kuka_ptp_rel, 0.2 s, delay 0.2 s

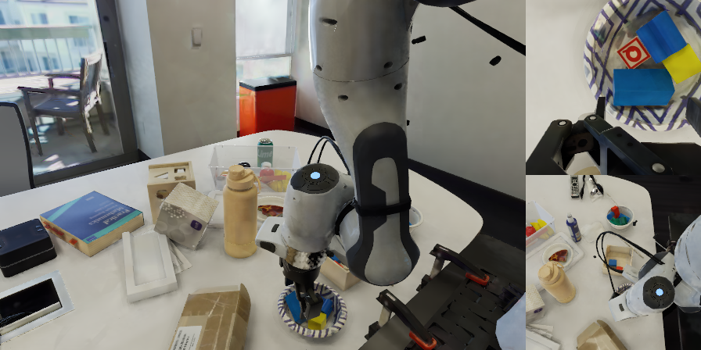R joints 48 43 -25 -148 -24 193 -17, 379 129 65, 16 -14 -98, -92 33 -19, 76. Camera 44 529 639, 66 -59 -47, -65 -76 2

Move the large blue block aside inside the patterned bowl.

PTP_REL {A1 -0.26, A2 1.20, A3 0.22, A4 0.64, A5 0.19, A6 0.58, A7 0.02}
GRIP(74.8)
